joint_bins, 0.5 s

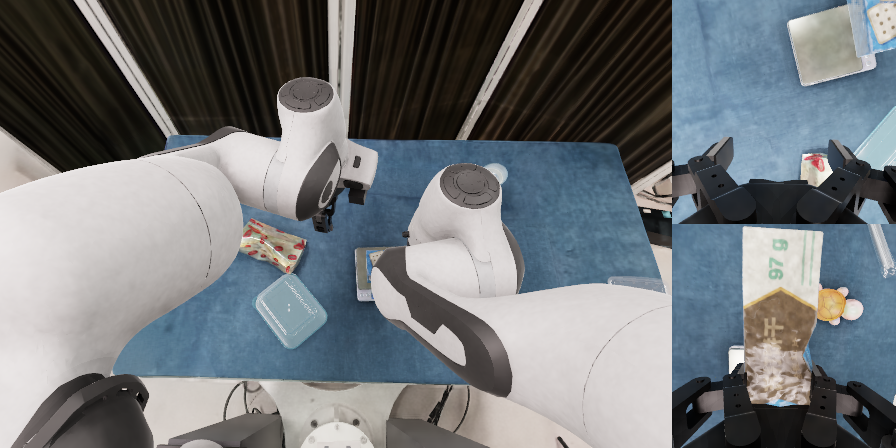R joints 2 -6 12 -154 2 148 54, 399 -153 126, 0 -1 -100, -100 -6 0, 45. L joints -17 12 -6 -126 -6 140 39, 508 14 146, -1 -10 -100, -98 21 -2, 85. Camera 177 -1 850, 39 1 -92, 3 -100 0

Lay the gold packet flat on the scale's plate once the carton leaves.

134 144 134 139 120 132 147 137 137 119 135 107 141 135 153 254
